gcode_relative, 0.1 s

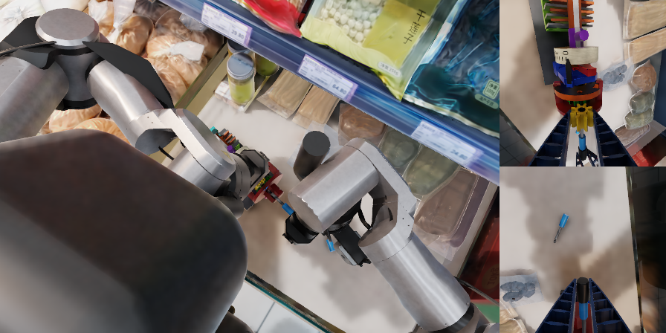R 290 -121 135, -1 1 -100, -97 22 2, 16. L 306 -3 161, 40 -9 -91, 89 -21 41, 27. Camera 112 -112 886, 28 18 -94, 54 -84 0

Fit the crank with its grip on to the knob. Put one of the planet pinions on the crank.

T1 G91 G1 X0.0 Y0.0 Z0.0 A0.0 B0.0 C0.0 S0.0
T2 G91 G1 X0.9 Y0.0 Z-2.4 A0.0 B-1.0 C0.0 S0.0
